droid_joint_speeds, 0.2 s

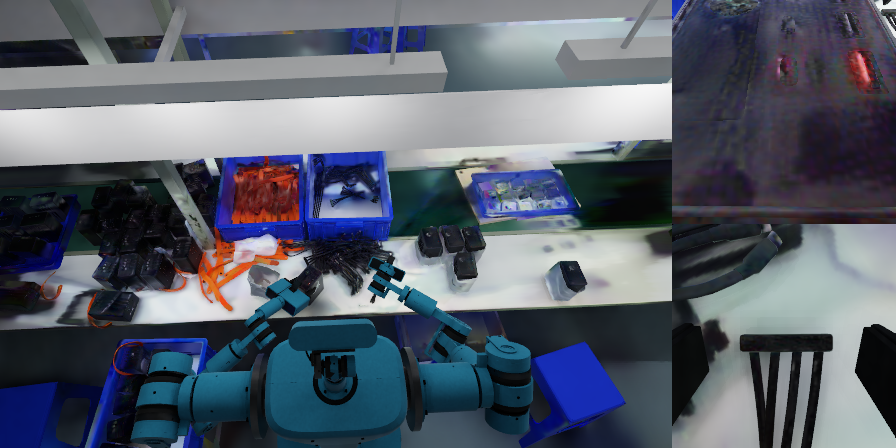R joints 131 -91 30 72 7 -86 -94, 569 -227 42, 47 -13 -87, -47 -88 -12, 66. L joints -86 -82 145 -116 16 51 -19, 475 111 115, 65 -54 -53, -64 -77 0, 72. Camera -167 -8 1470, 56 -1 -83, -4 -100 -2

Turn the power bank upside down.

[-0.01, 0.00, 0.00, -0.01, -0.01, 0.01, 0.00, 0.07, 0.28, 0.06, -0.19, 0.15, 0.13, -0.75, 0.03, 0.00]
